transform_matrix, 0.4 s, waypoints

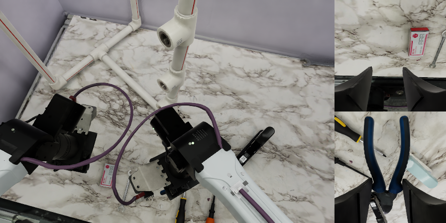R 256 -19 113, -14 16 -98, 74 67 1, 49. L 213 259 105, 19 1 -98, 2 -100 0, 50. Camera 150 5 746, 37 8 -92, 22 -97 1
right matrix: -0.660 0.738 -0.136 0.256 0.721 0.674 0.158 -0.019 0.208 0.006 -0.978 0.113; gripper: 0.049
left matrix: 0.981 0.018 0.192 0.213 0.016 -1.000 0.008 0.259 0.192 -0.005 -0.981 0.105; gripper: 0.050

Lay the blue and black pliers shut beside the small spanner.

right matrix: -0.956 0.283 -0.076 0.200 0.284 0.959 -0.003 0.012 0.072 -0.024 -0.997 0.106; gripper: 0.006
